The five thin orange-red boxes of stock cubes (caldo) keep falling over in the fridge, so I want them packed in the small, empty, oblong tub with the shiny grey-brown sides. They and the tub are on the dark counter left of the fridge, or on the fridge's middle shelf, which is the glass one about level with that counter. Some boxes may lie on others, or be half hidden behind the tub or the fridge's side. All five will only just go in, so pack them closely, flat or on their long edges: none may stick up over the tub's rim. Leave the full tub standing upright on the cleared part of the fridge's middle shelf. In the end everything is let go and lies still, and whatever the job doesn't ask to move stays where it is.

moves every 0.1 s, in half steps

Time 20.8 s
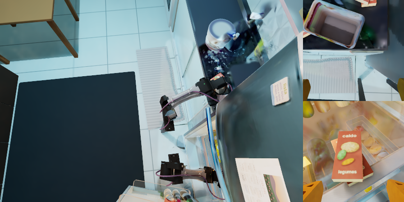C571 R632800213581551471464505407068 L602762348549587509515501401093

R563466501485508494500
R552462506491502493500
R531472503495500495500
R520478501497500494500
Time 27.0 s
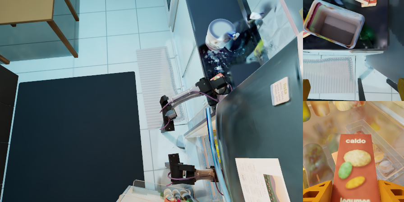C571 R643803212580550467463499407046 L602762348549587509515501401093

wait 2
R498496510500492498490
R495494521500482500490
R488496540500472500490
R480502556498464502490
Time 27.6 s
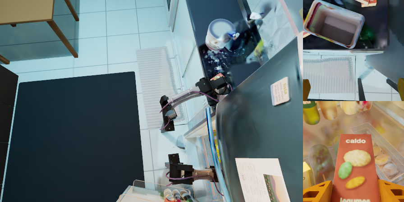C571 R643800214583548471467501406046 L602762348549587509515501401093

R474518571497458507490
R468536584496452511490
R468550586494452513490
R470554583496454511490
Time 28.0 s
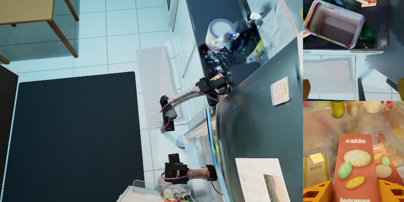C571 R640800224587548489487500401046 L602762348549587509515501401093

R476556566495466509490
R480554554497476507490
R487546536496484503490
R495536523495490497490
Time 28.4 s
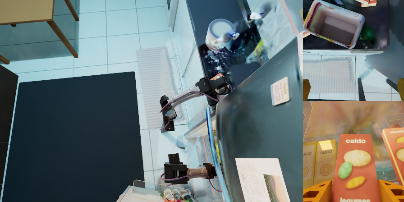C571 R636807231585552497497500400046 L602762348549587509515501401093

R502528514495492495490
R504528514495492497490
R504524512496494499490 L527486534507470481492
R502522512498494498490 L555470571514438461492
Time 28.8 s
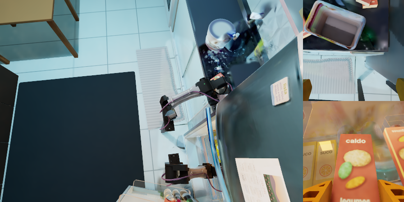C571 R637808231586551498497500400046 L603762349551585512520501402088

R500520512498494498490 L563484582513418454484
R498522510496494501490 L558494576513410452484
R498524510496494501520 L548506566509408450484
R498524510496494503520 L544508566508406448484
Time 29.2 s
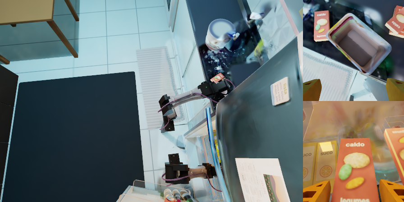C571 R637808231587550498498499400057 L611768358553577536556500417065

R498520510498494502514 L540514567510406446484
R499514506 L536518563512408446484
R496486513504490499494 L533526556513416452484
R493462519510484497494 L531532548512422458489
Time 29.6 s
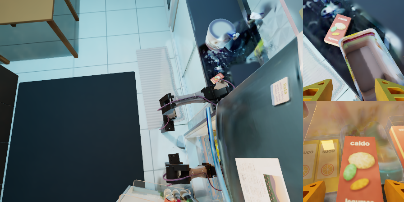C571 R637810233587550501502500400061 L615775364546567558583490445041

R482422487514488484500 L530534536511436468495
R470386452514496474500 L524534523512448474500
R450388396503516469500 L509532509510466488500
R434414370494530473500 L496534499506480501500
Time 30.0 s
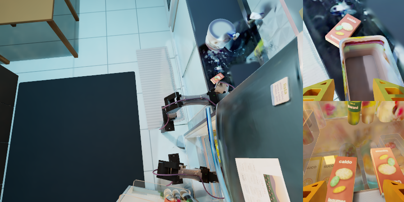C571 R633793223594533499498503400059 L619783366538563568591485462039

R440482422490514498500 L492522501507488503500
R454546487489492522500 L492512503507490503500
R507574507495478535500 L492508503507492503500
R545574487499478536500 L494506503507494503500
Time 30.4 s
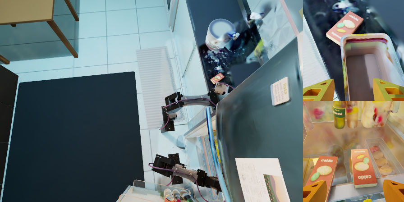C571 R629794216594535497498497400059 L619784366537563569592485465039

R565560474505482532500 L494504503507494503500
R568538467505486521500 L494504503507494503500
R550504472503494506500 L494506503505496503500
R540490472500500500500 L494506503
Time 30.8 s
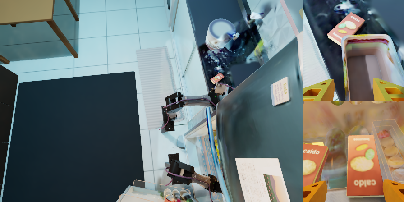C571 R638806213586550504504501400059 L619784366535562570593486466039

R525486476 L494504503
R515482480
R509476480
R507476483
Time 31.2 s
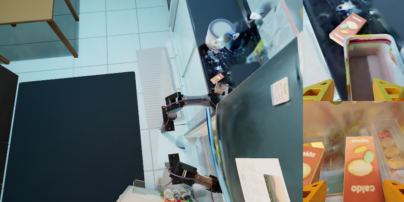C571 R640807212586551504504501400059 L618785366534561571593487466039

R507478483
R507478483
R506482487
R501492494
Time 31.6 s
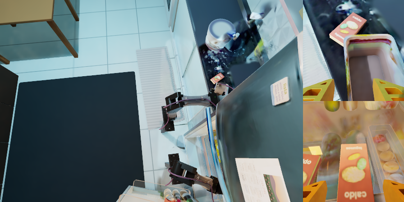C571 R641803210588548502503500400059 L618785366534561571593487466038

hold
R496506503
R496506503
R496506501
R496506501
R496506501
R498504502
R498504502
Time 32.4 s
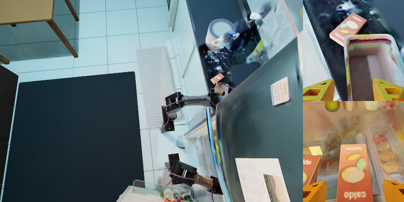C571 R641803210587549503503500400059 L618785366534561571593487466038

hold
hold
hold
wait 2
R504514499500498500500 L500510502
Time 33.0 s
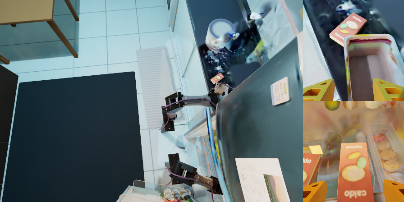C571 R641804210587549503503500400059 L618785366534562571593487466038

R508530499 L501522504
R510542499 L503530508
R510544499499496496500 L509528509
R506532501497496494500 L515520508501502494500
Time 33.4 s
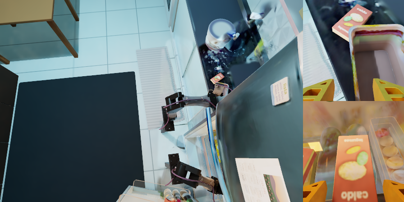C571 R642810210585552504504502400059 L616791367532563571594490467038

R502524502497496492500 L517516507501502492500
R502510500497498492500 L517510506501504492500
R500506500497498492500 L517506506501504494500
R498506498497498494500 L517500504501504494500
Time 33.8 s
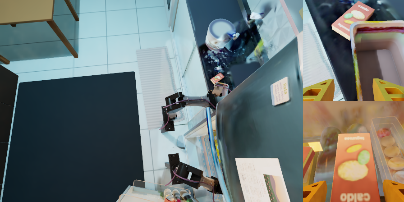C571 R643811210586550505504502400059 L616793367532562571594489467038

R496508499 L516496502499504494500
R496510501 L514498502
R496512501 L512498502
R496510501 L512498500
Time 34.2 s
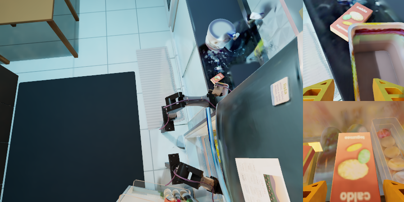C571 R642812210587549505505501400059 L617793368533562571593488467038

R498504500 L510498500
R498504500 L508500499
L506500499
R498504500
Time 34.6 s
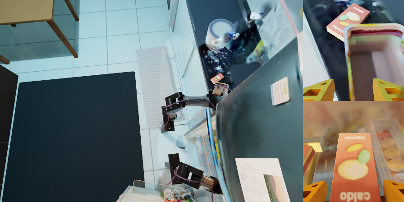C571 R642812210587548505505501400059 L618793367535562571593487465038

R498504500
hold
R498504500
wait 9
R498502500500502502492 L500498500502500500492
R498502500500502502492 L500498500502500500492
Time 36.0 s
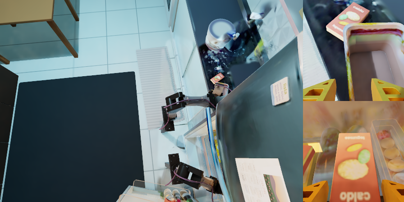C571 R642812210587548505505501400054 L618793367535562570593487465033

R498504500500502502484 L500498502502500500484
R498502500500502502484 L498498502502498500484
R498502500500502502484 L498498502500498500485
R498502500500500502484 L500498502500500500488
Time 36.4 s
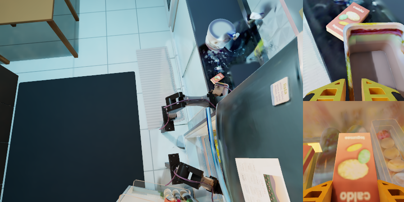C571 R642812210587548505505500400041 L618793367535562570593487465010

R498502500500500502484 L498498502500500500491
R498502500500500502492 L500498500500500500494
R498502500500500502492
R500502500500500502492
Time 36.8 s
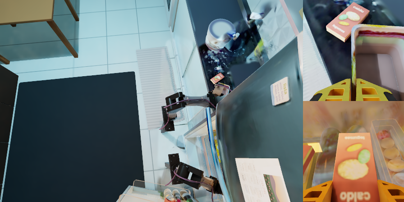C571 R642812210587548505505500400041 L618793367535562570593487465002

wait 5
R496490499 L500484500
R492476499 L500468500
R491464497 L500458500
R490456498 L496458501
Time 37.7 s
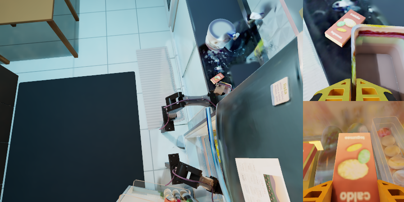C571 R641811210586551505505502400041 L620788368536561571593485465002

R495460495 L492476499
R501462494497500492490 L488492498
R507464491497500490490 L488502500501500506499
R509464491496500488490 L490502500
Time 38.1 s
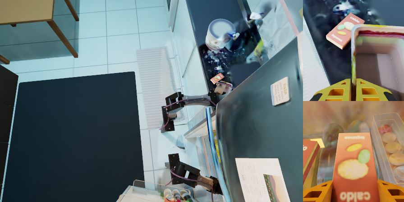C571 R640811211585553506505503400041 L620786368536561571593486465002

R509464491496500488490 L492500499
R509464491496500488490 L492500499
R509464493496500488490 L492500499
R511466494496500488490 L494500501
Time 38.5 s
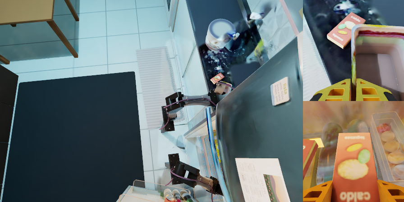C571 R639810210584554505504503400041 L619786368535562571593487465002

R514468498494498487490 L494498501
R514470498496498488490 L496498501
R510478499497498490490 L496498501
R510480500497498490490 L496498501
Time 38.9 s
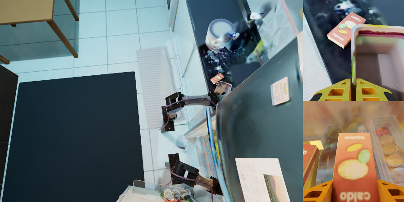C571 R640808209585552505504502400041 L619786368535562570593487465002

R508484501497498492490 L496498503
R506488501497498494490 L496498501
R504494501
R502496502
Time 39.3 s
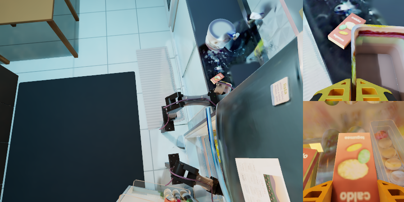C571 R641807209587550504504501400041 L619785368535561571593487465002

hold
L498504500
L498504500
hold
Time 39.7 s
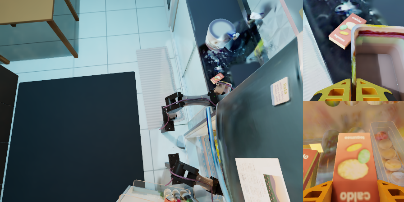C571 R641806209587549505505501400041 L618786368535561571593487465002

hold
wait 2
R484488488498506500490 L504496487492526511499
R466474475494514501490 L508492472483554521499
R439438457492528499490 L490476463481574523499
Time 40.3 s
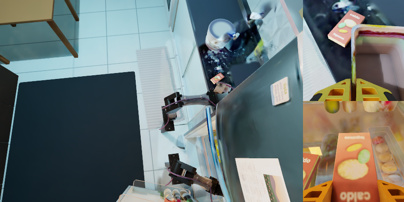C571 R639801208589545502503498400041 L617786367538565566589492456002

R415424444492540503490 L477462457481584521499
R391432446496550511490 L453464442483590521499
R377450452501556518490 L437478429484592527499
R374458456502560516490 L410506412481588535499
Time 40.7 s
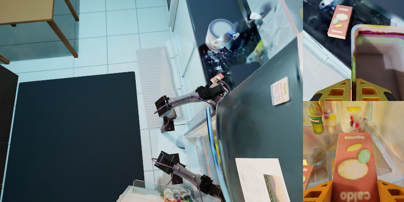C571 R625780202591536481484489402041 L606778364550572547570498428002

R374456454503562510490 L386530402476582544499
R417472446507558507490 L376540403475566548499
R460486437511552506490 L375540408477552548499
R501540437519544521490 L379536423479534550499
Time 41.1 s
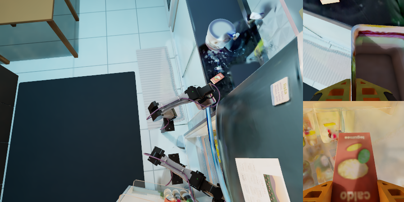C571 R614766196587529460462488408041 L587780354544584531549507413002

R519586440526538537490 L382532439483516549499
R481548454518536526490 L393528445485510549499
R439484473505536507490 L401520448486506545499
R395422490492538487490 L419518445488512540499
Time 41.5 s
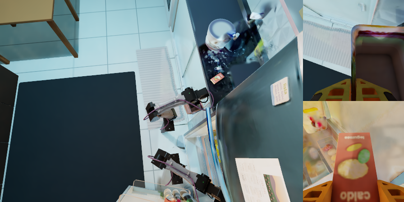C571 R613769191579538451452489413041 L571785347524594525541513410002

R378390496484538476490 L432518441489514534499
R367408502487540478490 L454520424482526527499
R367440504494540485490 L466526410475536524499
R368464512496538486490 L476524407473546520499
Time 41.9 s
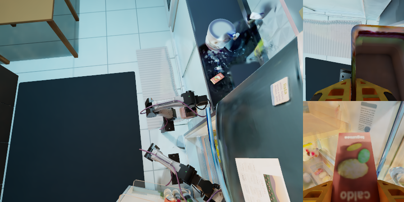C571 R593745195577512437438489422041 L566787337518597519521515403002

R365468516496538486490 L481522402472554516499
R370480524496534484490 L489510399471560508499
R373484527498532484490 L492504394470564504499
R390496523500530486490 L510492381467564493499
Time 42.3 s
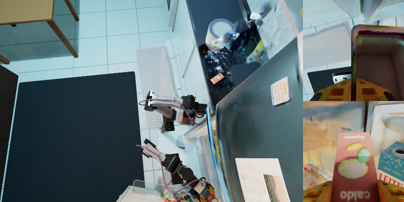C571 R574736202571495429429492430041 L565788326520598507493509401002

R408506518502526490490 L531482370463566483499
R441504513501518492490 L543470358462560477499
R463498510499510492490 L552460351462556475499
R484504498501508496490 L571452342465542471499
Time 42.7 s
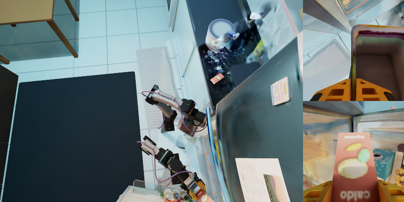C571 R561730207564482425423496436041 L569786307529595487456501410002

R495512493504506499490 L591446337469528468499
R500516488506506501490 L604450331467510469499
R502516486507506503490 L612450331467498467499
R504518485507506503490 L615456335465484467499
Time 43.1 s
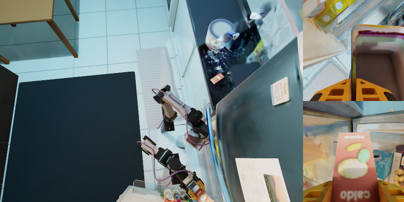C571 R560730208564481425423496436041 L581784285536590477446501416002

R504518485507506503490 L615456337464476465499
R504516485507506503490 L613462339462468465499
R504516487507506503490 L609466340462464465499
R504516489507504503490 L606470342463458467499
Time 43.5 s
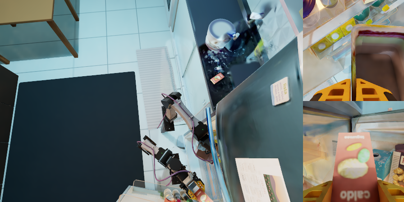C571 R560730207562482424422496437041 L595784264551582476455501411002

R505514491507502503490 L604470343463456467499
R505510493 L602472343461454468499
R505508495 L600476345461454468499
R506508497 L596486346463456469499
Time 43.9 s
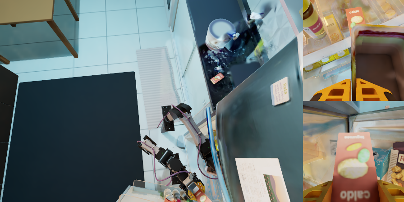C571 R560731206561482423421497438041 L609784243566572480473498404002

R506508497 L592496345463460471499
R506506497 L589510355468468475499
R506504497 L587522366470474478499
R506502499 L583524394475482484499
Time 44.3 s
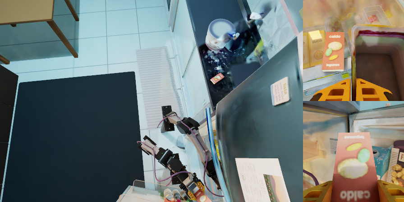C571 R560732206561484423421497438041 L622789223576563484486492401002

R504502499 L578524415480486487499
R504500499 L557526449487492496499
L542528467494496503499
L528524484494496503499
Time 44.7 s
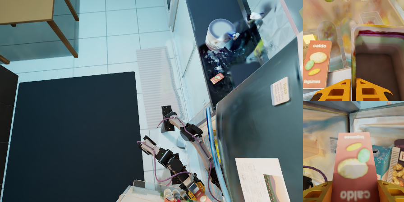C571 R561732206561484423421497438041 L629792216578561485489490401002

L518520485494498503499
L507520483
L505520481
L505520481
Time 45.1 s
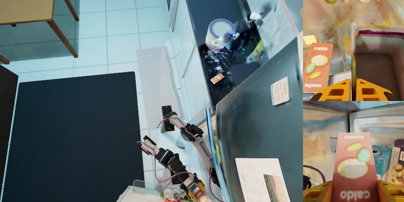C571 R561732206561485423421497438041 L630792217578561486490490401002

L505520481
L504518483
L502512486
L500502490
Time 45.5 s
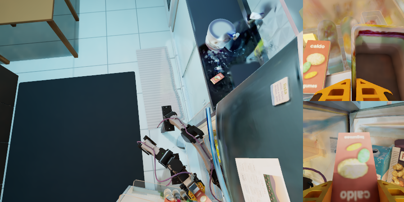C571 R561732206561485423421497438041 L631795216577562486490491401002

L500496490
L499496494
L499498496
hold
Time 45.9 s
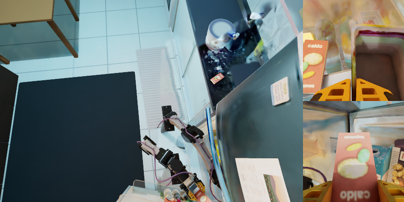C571 R561732206561485423421497438041 L631795215577562485490489401002

hold
hold
hold
hold
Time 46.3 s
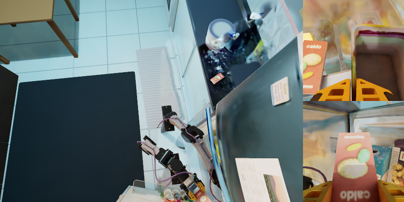C571 R561732206561485423421497438041 L631794215577562484490488401002

hold
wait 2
L522506501
L545512501
L562518499
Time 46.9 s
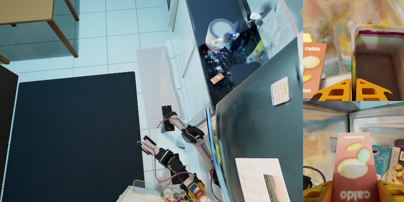C571 R561732206561485423421497438041 L634795214577562484491487401002

L569522500
L552518496506504501499
L539512492506506499499
L529508492506506499499
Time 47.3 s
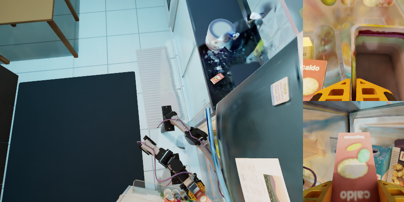C571 R561732206561485423421497438041 L644798215578561486493486401002

L521512495506506501499
L519512495506506501499
L516514498509506503499
L518514501509504503499
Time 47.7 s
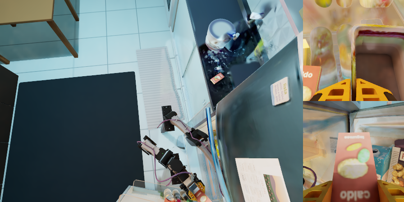C571 R561732206561485423421497438041 L647799213578561484492485401002

L517514504509504503499
L511518504510504502499
L505520505511504504499
L505518503510504502499
